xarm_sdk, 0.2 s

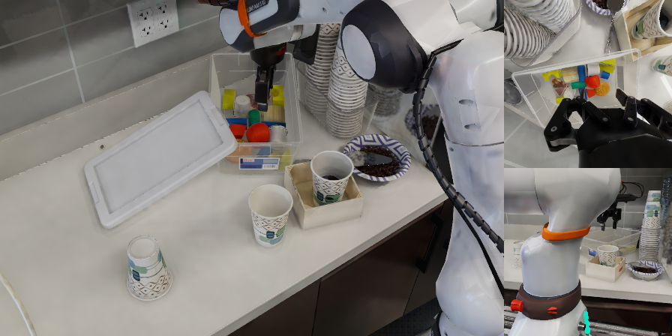R 658 -28 155, 2 -1 -100, -76 64 -2, 74. Camera -212 526 1021, 59 -35 -73, -51 -86 0
arm.set_servo_cartesian([658.5, -27.8, 155.1, -179.0, 0.4, -130.1])
arm.set_gripper_position(709)

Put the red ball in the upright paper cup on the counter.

arm.set_servo_cartesian([670.8, -27.2, 134.0, -179.9, 0.2, -129.5])
arm.set_gripper_position(710)
